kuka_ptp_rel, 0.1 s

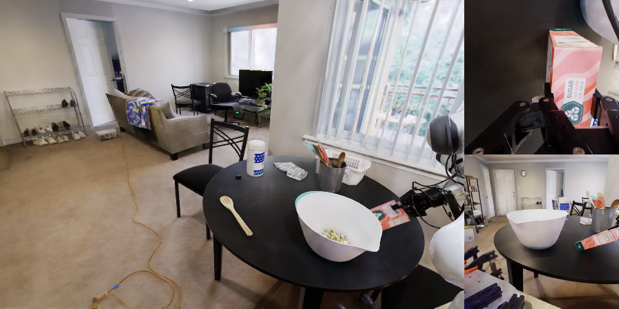R joints -36 50 -27 -92 61 89 -66, 436 -371 102, 35 72 -60, 20 57 80, 38. Camera -98 523 706, 87 -26 -41, -29 -96 1

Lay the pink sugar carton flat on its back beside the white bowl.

PTP_REL {A1 0.05, A2 0.16, A3 0.06, A4 -0.06, A5 0.05, A6 0.30, A7 -0.14}
GRIP(0.6)
